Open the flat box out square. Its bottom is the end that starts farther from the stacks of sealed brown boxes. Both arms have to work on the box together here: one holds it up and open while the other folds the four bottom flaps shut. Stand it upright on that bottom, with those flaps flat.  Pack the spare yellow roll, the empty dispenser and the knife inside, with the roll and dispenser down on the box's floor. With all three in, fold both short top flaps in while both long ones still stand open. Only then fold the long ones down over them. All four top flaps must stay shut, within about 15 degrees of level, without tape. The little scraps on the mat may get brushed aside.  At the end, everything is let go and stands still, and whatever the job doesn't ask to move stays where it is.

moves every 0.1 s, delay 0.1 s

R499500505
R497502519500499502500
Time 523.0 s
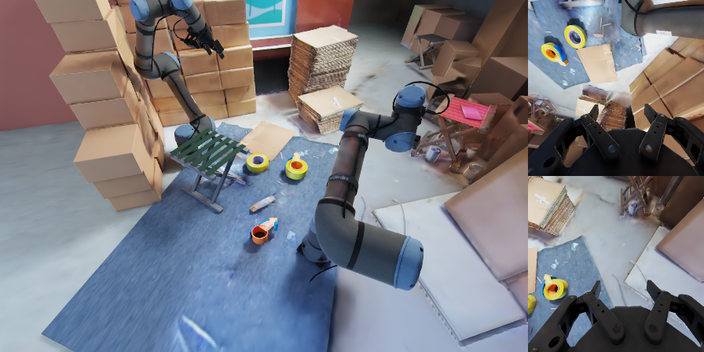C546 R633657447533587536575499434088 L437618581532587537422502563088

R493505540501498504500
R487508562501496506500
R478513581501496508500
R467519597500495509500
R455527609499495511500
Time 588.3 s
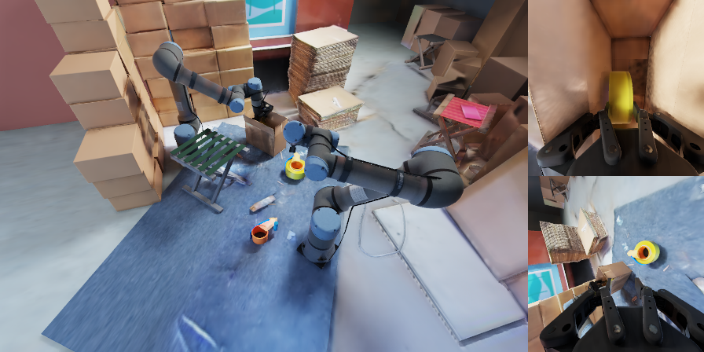C546 R534673481514565575488576437049 L494727587513598515437520425046

hold
hold
hold
L500500500500500500514
L500499500500500500507
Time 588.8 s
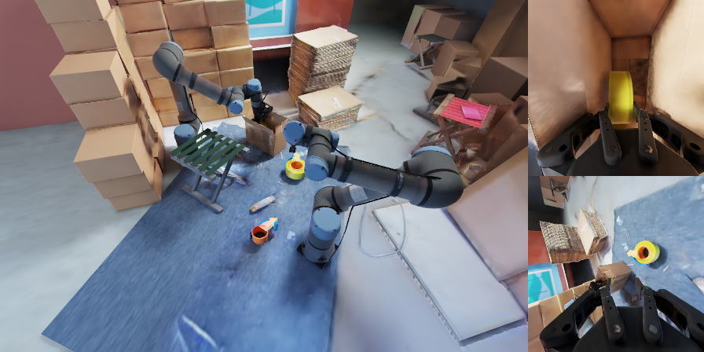C546 R534673481514565575488576437049 L494728587513598516437521425046

L500499500500500500507
hold
hold
hold
hold
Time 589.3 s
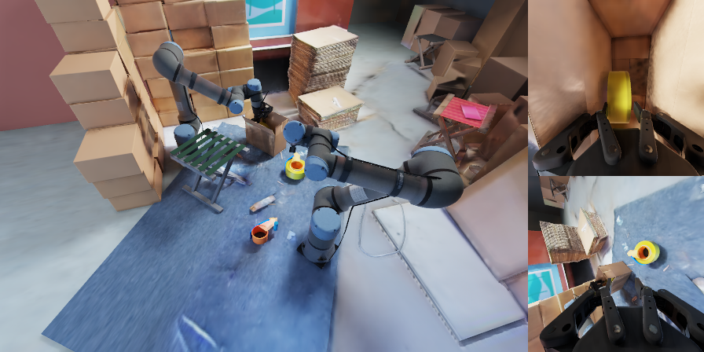C546 R534673481514565575488576437049 L494728587513598516437521425052

L500481499
L499462499
L501448501
L502449504
L507467508
L508484511
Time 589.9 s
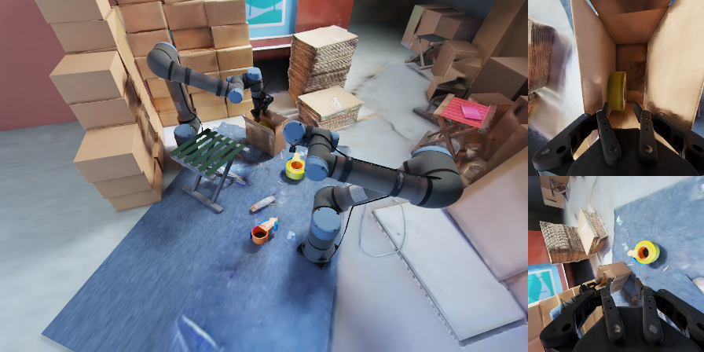C546 R534673481514565575488576437049 L494711588513598516437521425052

L510498512
L510499512
L511501512
L511503513
L509502510
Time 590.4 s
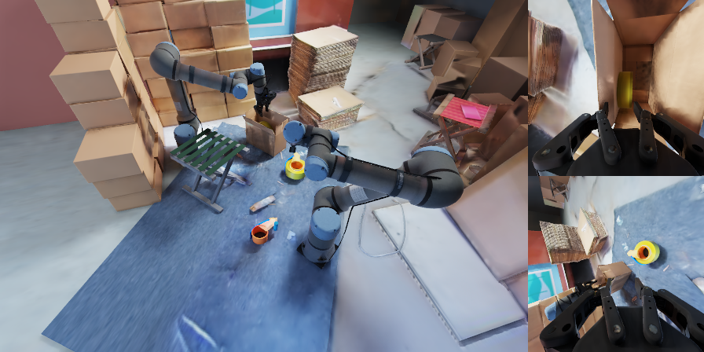C546 R534673481514565575488576437049 L499708593513598516437521425052

L508505510
L508507510
L509509512
L506506508
L504504506
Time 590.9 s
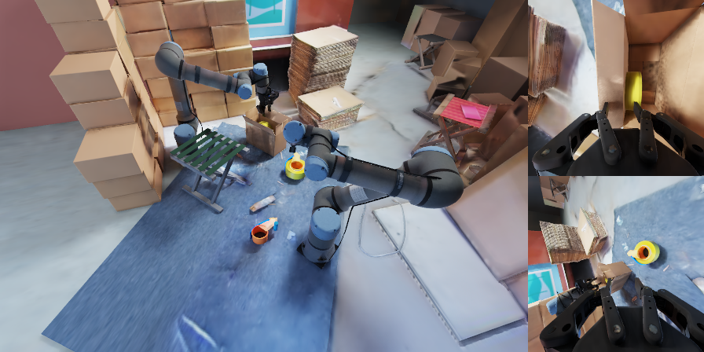C546 R534673481514565575488576437049 L503711597513598516437521425052

L503503504
L500483501500499500500
L497463497
L490455500497492499500
L487463504494486499500
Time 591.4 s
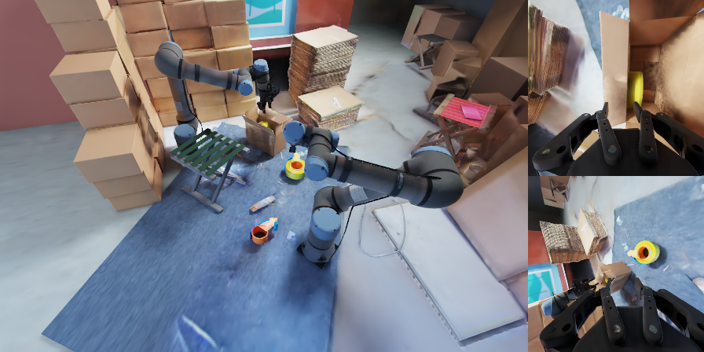C546 R534673481514565575488576437049 L502701598513598516438520424052

L485474509492480499500
L486479509492480500500
L486483510492480500500
L486483510492480499500
L486483510492480499500
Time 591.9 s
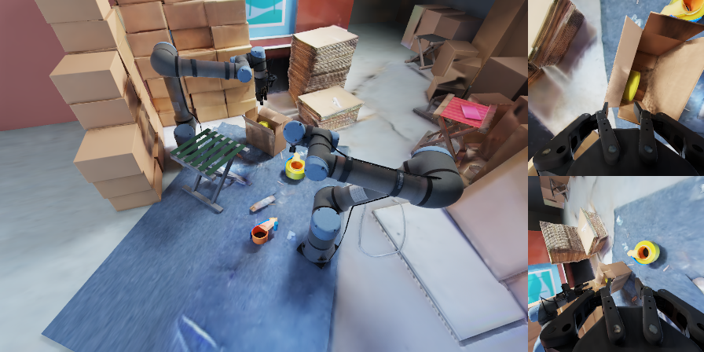C546 R534673481514565575488576437049 L496691602510599507465510407052

L485483510492480499500
L485483510491480500500
L486483510492480499500
L486483510492479499500
L486484509492480499500
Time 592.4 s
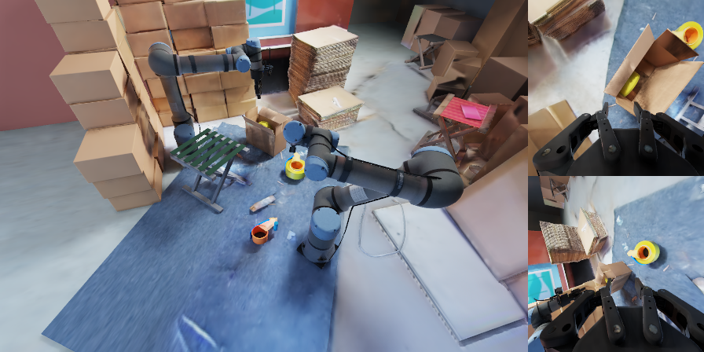C546 R534673481514565575488576437049 L490684605511599498493499400052

L486483510491480500500
L486483510492480500500
L486483510492479500500
L486484509492480499500
L486482510492480499500
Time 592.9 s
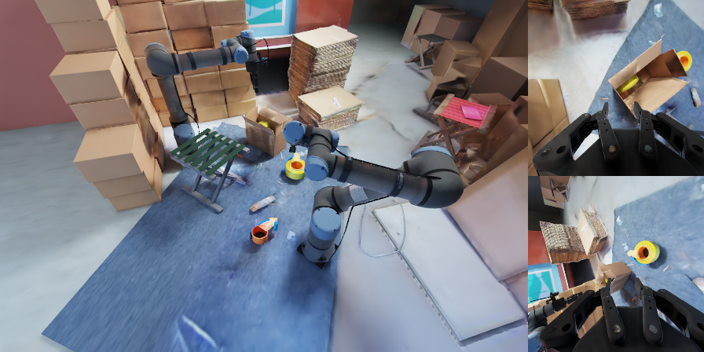C546 R534673481514565575488576437049 L484676610514598489528485405052

L486483510492480499500
L486482510492480500500
L486483510492480499500
L486482510492480499500
L486484510492479499500
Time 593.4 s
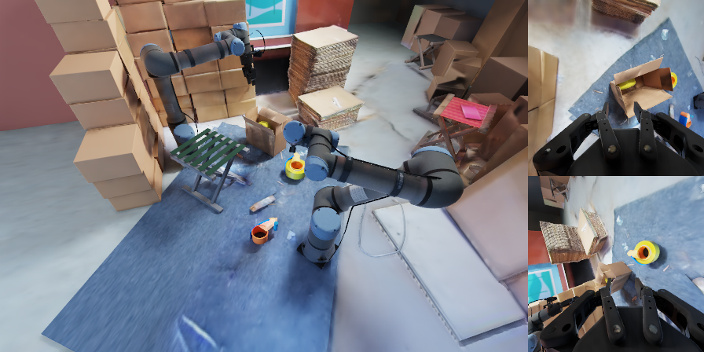C546 R534673481514565575488576437049 L478668614520596482555473421052

L486483510492480500500
L486483510492480500500
L491488507494487500500
L496496503497494499500
hold
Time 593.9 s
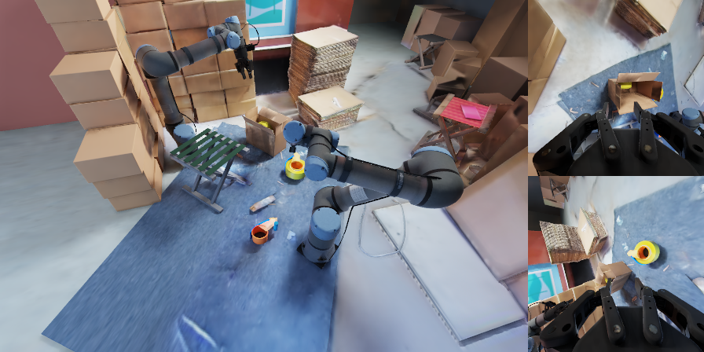C546 R534673481514565575488576437049 L473661618526594478572466440052

hold
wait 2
R498502499
R490508495498501503500
R479517489496501506500
R468527482493502510500
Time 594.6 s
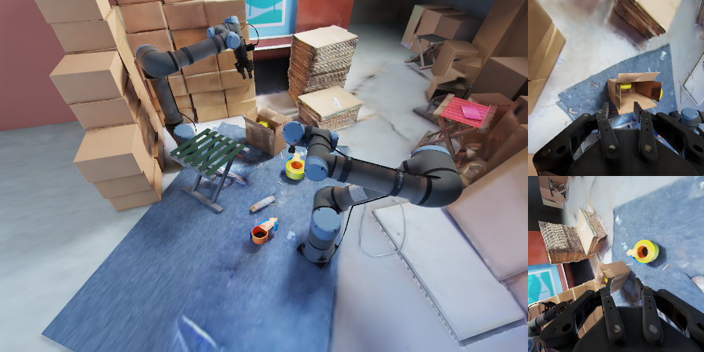C546 R532674480513566574485575436049 L473662618526594478572465440052

R459535475491503513500
R452541467488505515500
R448546459486506516500
R447549451483507516500
R449551443482509515500
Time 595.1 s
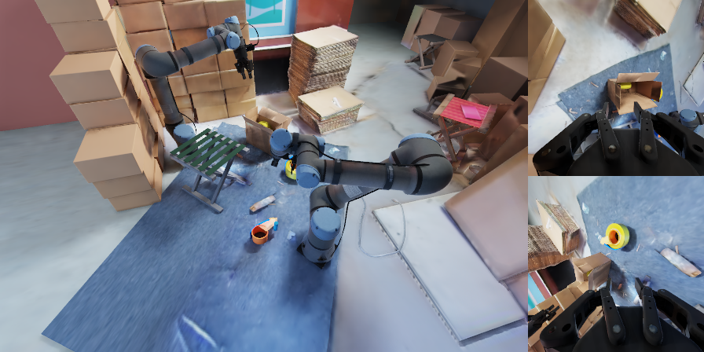C546 R510693464501581559464555425049 L473662618526594478572465440052

R452551436480510514500
R456550430480512511500
R462548427479512509500
R469546424479513506500
R478542425480513504500
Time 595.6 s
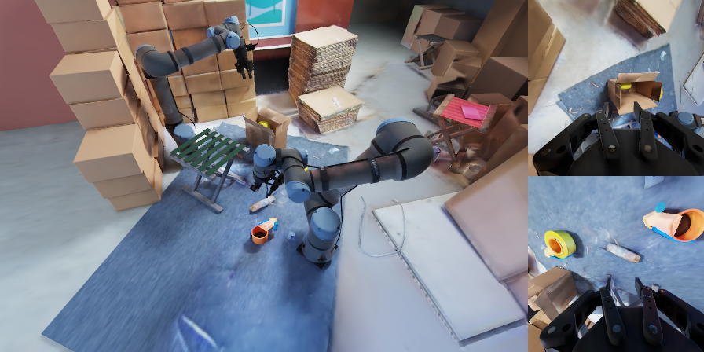C546 R492713436494594535444525421049 L473662618526594478572465440052

R485538427481514502500
R491533432483513500500
R496528438485512498500
R500523446487510497500
R502518456490508497500
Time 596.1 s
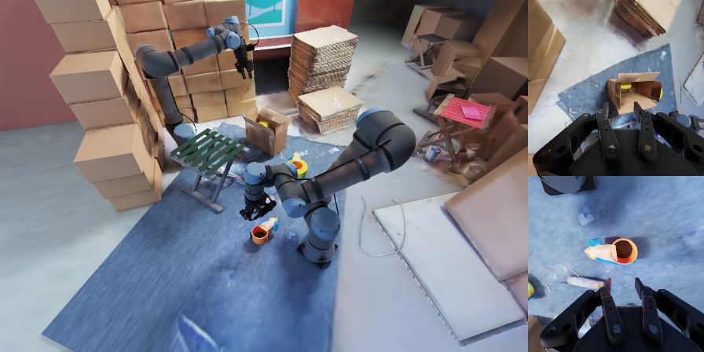C546 R486729403497600507427503432049 L473662618526594478572465440052

R503513468493506497500
R502508480496504498500
R502504491498502499500
R501501498
hold
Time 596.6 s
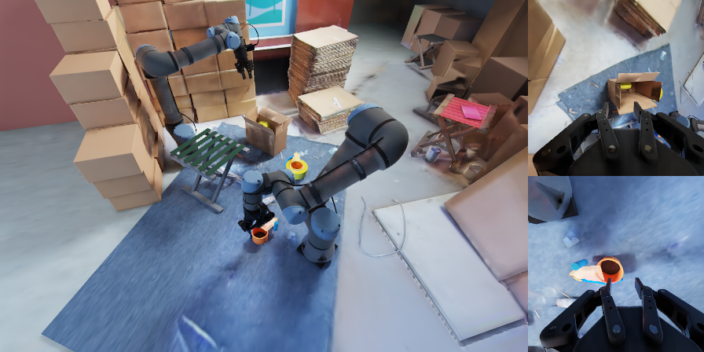C546 R487733394500600500423500436049 L473662618526594478572465440052

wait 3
R499511498
R498534497500501500500
R500555497500502500500
R503551499
R503527500
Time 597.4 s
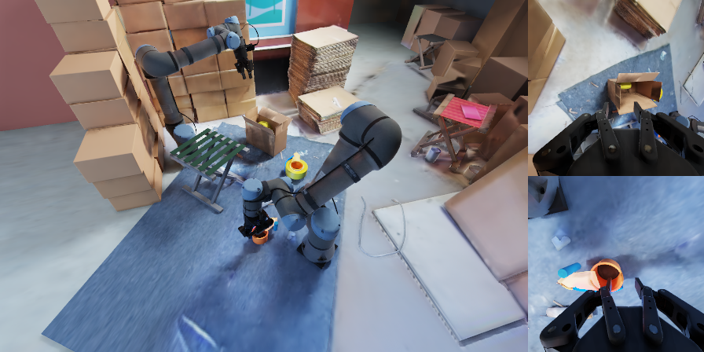C546 R487747393500600500422500437049 L473662618526594478572465440052

R501507500
hold
hold
hold
R500500500500501500460
R500500500500501500460
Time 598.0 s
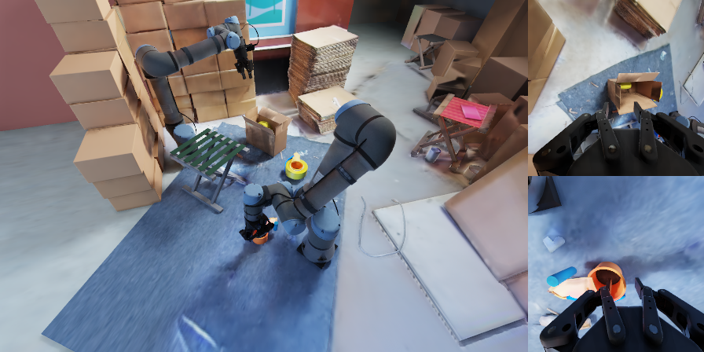C546 R487749393500600500422500437047 L473662618526594478572465440052

R500500500500501500460
R500500500500500500469
R500500500500500500484
R500500500500500500492
R500500500500500500492
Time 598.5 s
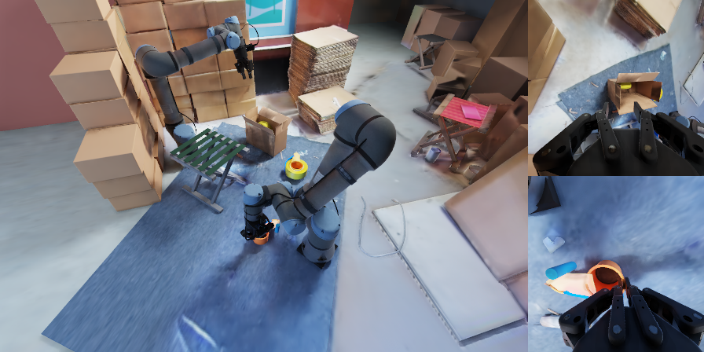C546 R487749393500600500422500438008 L473662618526594478572465440052

R500500500500500500492
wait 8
R500477504500498499492
R500455509500496499492
R499441524499491500492
R500448536499487500493
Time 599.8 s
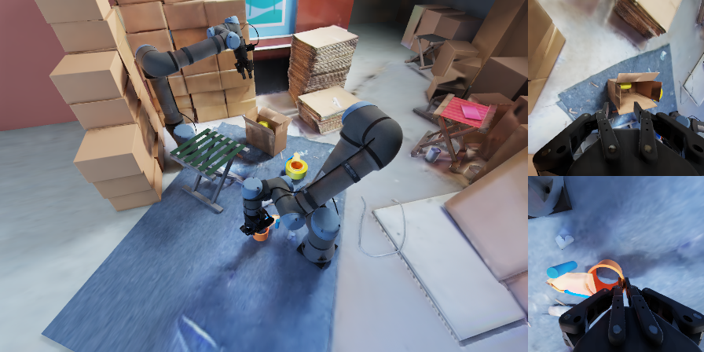C546 R487737397501600500425500434008 L473662618526594478572465440052

R499451544499484500493
R499451543500483500493
R499451543500483500493
R500451544500483499493
R500451545500484499493
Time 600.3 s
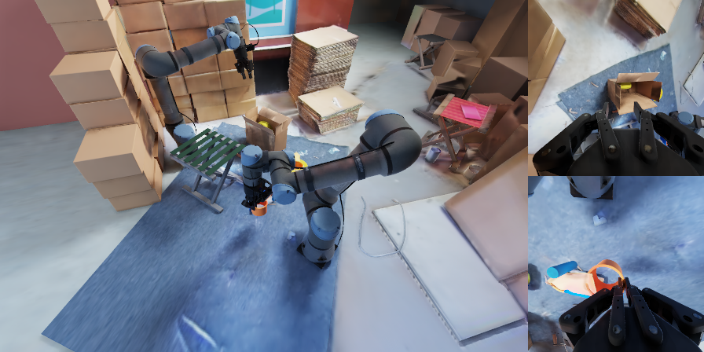C546 R487717414501600499442500418008 L473662618526594478572465440052

R500452544499484499493
R499452544499484500493
R499452544499483500493
R500451544500483500493
R500452544500483499493
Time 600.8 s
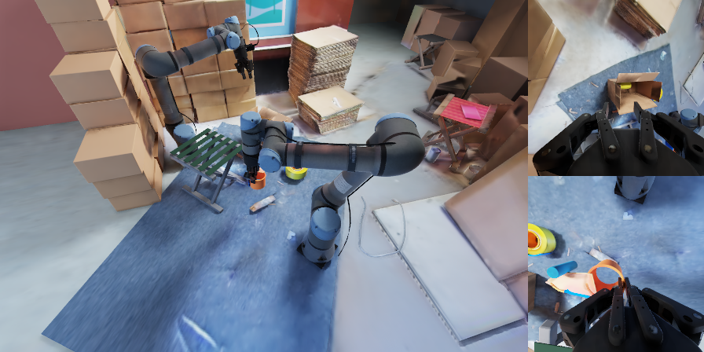C546 R487695434502600499466499406008 L473662618526594478572465440052

R500452544500484499493
R500452544500484499493
R500452544500484499493
R500452545500483499493
R500452545499483499493
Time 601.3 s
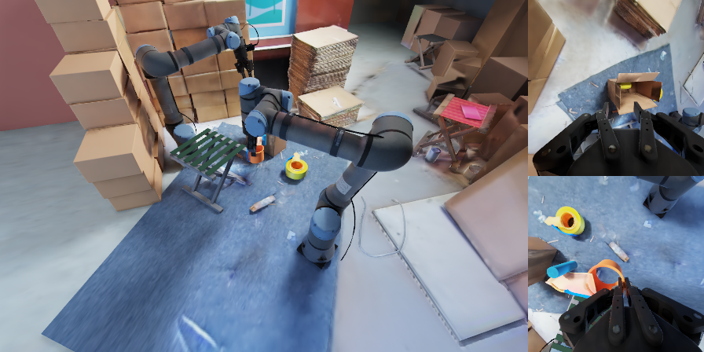C546 R486672454504600499491499400008 L473662618526594478572465440052

R500452545499483500493
R500452544499484500493
R500452544500484500493
R500452544500484499493
R500452544500483499493
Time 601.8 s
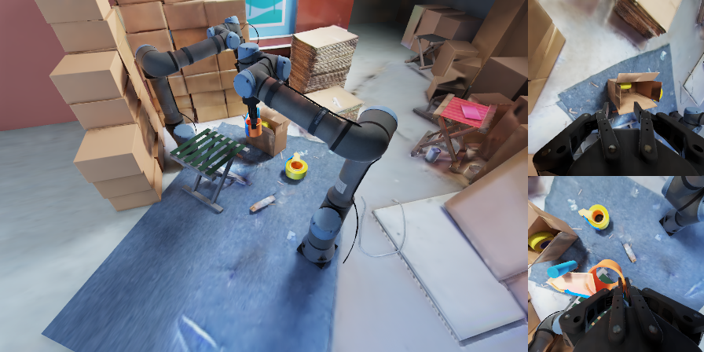C546 R486650474504600499517498402008 L473662618526594478572465440052

R500470529500489499493
R500488513500495500493
hold
hold
hold
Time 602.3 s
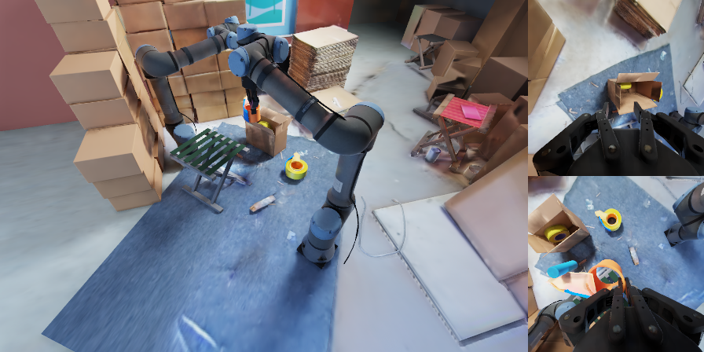C546 R486641483505600500529498404008 L473662618526594478572465440052

hold
R500501503
R499503510499498500493
R498506521499494499493
R498510533499491499493
R499515543499488499493
R501520552499486500493
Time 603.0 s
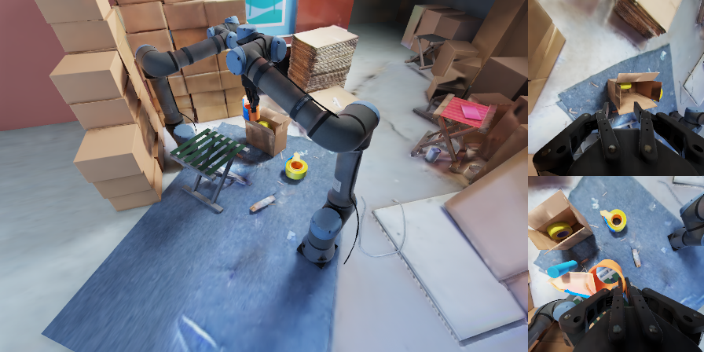C546 R486643491506600499537497407008 L473662618526594478572465440052

R504524559498483500493
R509528566498482500493
R514532570497481500493
R519536572498481500493
R524539572497481500493
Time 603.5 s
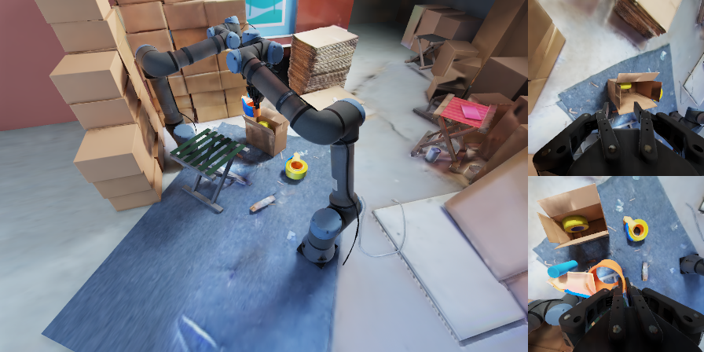C546 R489655519506600497560494420008 L473662618526594478572465440052

R529541571498481500493
R533541568497481500493
R535541562498482501493
R535539555498484501493
R533536547498487501493
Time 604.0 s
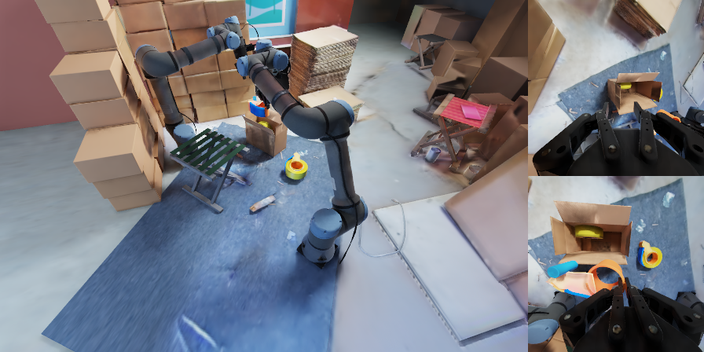C546 R503673549507600495581492442008 L473662618526594478572465440052

R529530538498489500493
R523523528499492500493
R514515517499495500493
R506507508
R501503503
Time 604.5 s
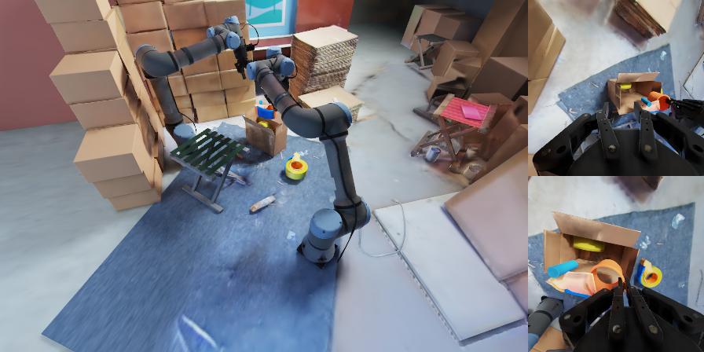C546 R514684563507600494588491454008 L473662618526594478572465440052

hold
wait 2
R500534505498498497493
R503606509492493490493
R509671505487489484493
R508628499490492488493
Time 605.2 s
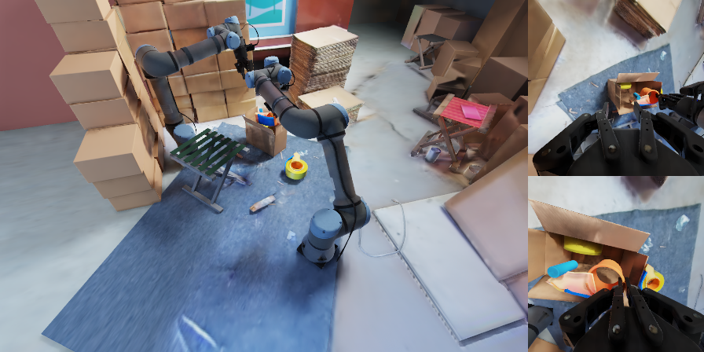C546 R515715566517598487590479461008 L473662618526594478572465440052

R508587493493495492493
R503532496497498497493
R503525497498498498493
hold
hold
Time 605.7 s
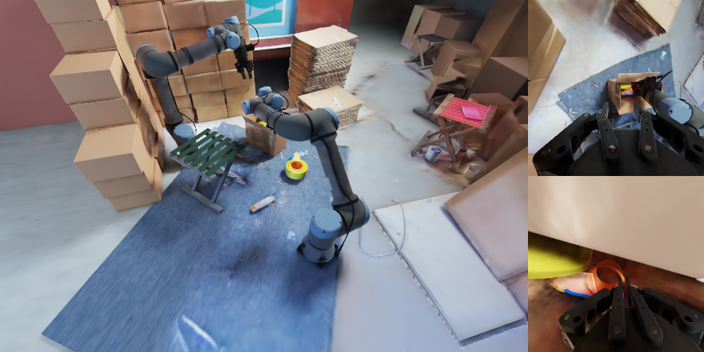C546 R517738564525595482590471467008 L473662618526594478572465440052

hold
hold
R499498500500500500540
R499497500500500500540
R494477503500501500540
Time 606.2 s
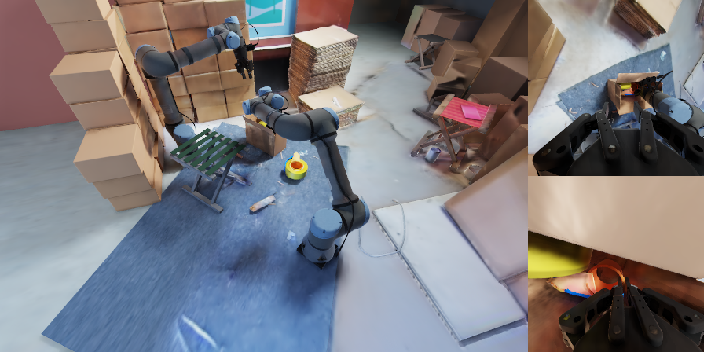C546 R517737564525595482590471467014 L473662618526594478572465440052

R488457507500502500540
R484442507502506501533
R484445504502510501521
R489444499505509504509
R493440499507506508500
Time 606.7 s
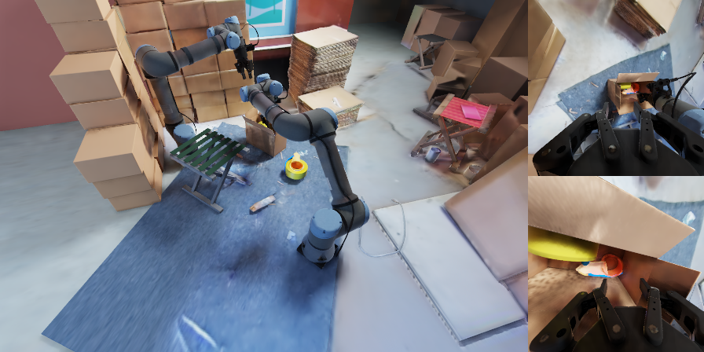C546 R513717566522596482587472459066 L473662618526594478572465440052

R497443492508502510500
R498442490508502511500
R493446481505503509500
R488450474502505507500
R490470480499504504500
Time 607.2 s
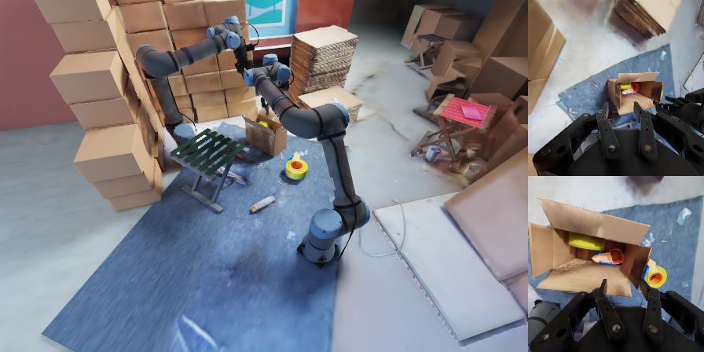C546 R510691561507599492587489452066 L473662618526594478572465440052

R494486491
hold
hold
R500502501
R500502501
hold
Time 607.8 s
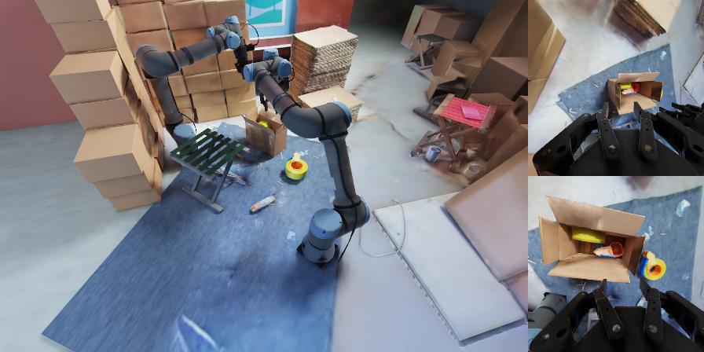C546 R508685557505599491586491450066 L473662618526594478572465440052

hold
R499501499
R497503496500501500500
R494507491500502501500
R491509484500503503500
R489512478499504504500
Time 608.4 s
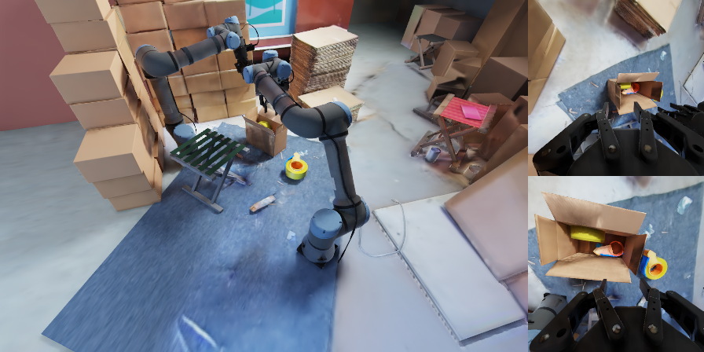C546 R507688555503599490585492448066 L473662618526594478572465440052

R488515472499505505500
R487519466498506505500
R487522459498506505500
R488525454498507505500
R490528448498507506500
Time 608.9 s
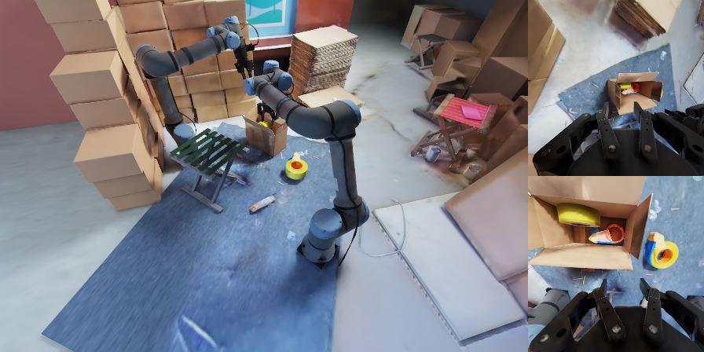C546 R501697539495599488581497441066 L473662618526594478572465440052

R492530443497508507500
R495532438496507507500
R498534434496508506500
R501535431496507506500
R504535429495508506500
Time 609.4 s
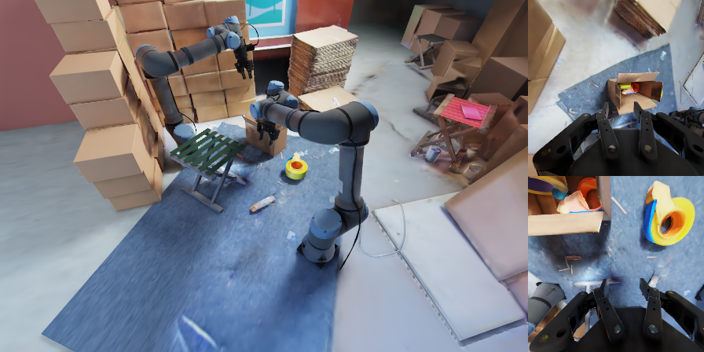C546 R499712511483597484573501432066 L473662618526594478572465440052

R507535428495507506500
R510534429495507505500
R512533430495506505500
R513531434495506505500
R514528438495505505500
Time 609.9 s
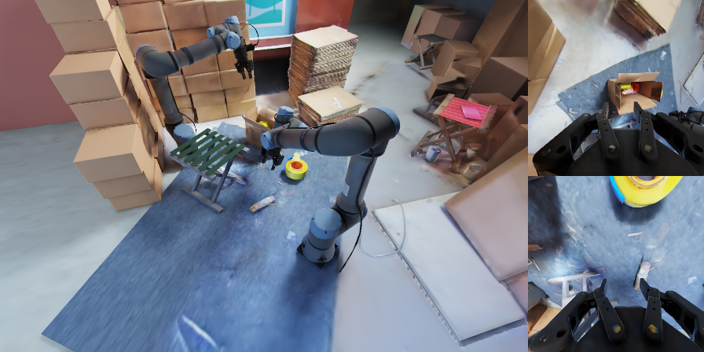C546 R504728480472594478565501424066 L473662618526594478572465440052

R514525444496505504500
R514521452496504503500
R512518460497503502500
R509513471498502502500
R505508481
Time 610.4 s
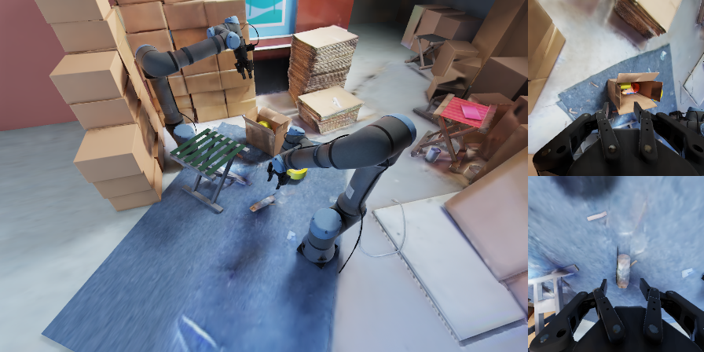C546 R510737459467591475561500420066 L473662618526594478572465440052

R502503492
R500500497
hold
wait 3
R499506501
R497522503
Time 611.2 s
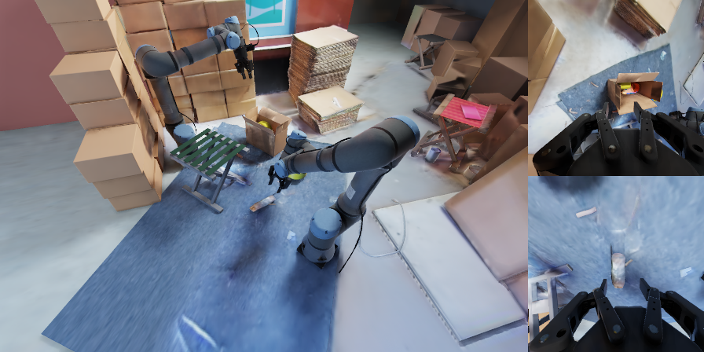C546 R510738457466591475560500420066 L473662618526594478572465440052

R494540505500501500500
R494551503
R495549501
R498535499499501499500
R499517499
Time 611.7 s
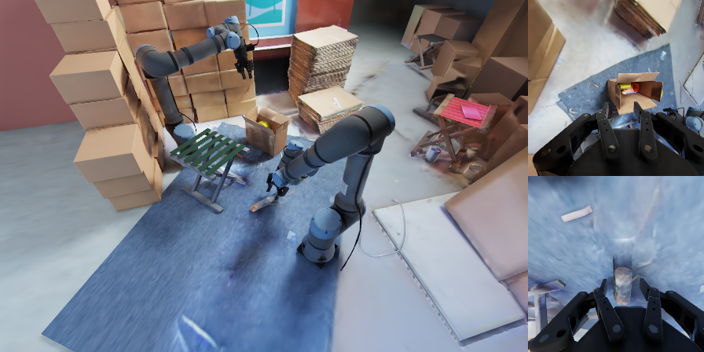C546 R508755459466591475559500420066 L473662618526594478572465440052

R500504499
hold
hold
hold
R500501500500500500460
R500500500500500500460
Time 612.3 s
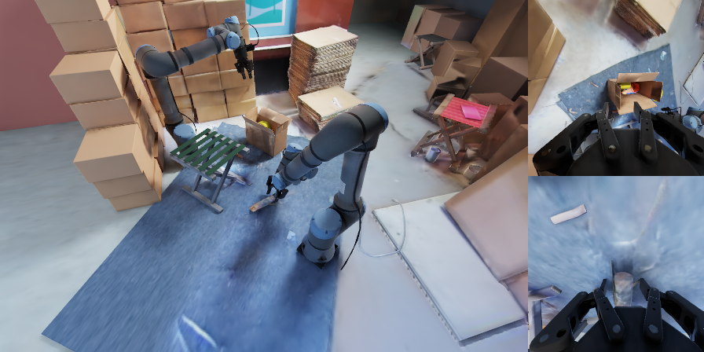C546 R508758458466591475559499419065 L473662618526594478572465440052

R500500500500500500460
R501500500500500500460
R500500500500500500461
R500500500500500500461
R500500500500500500461
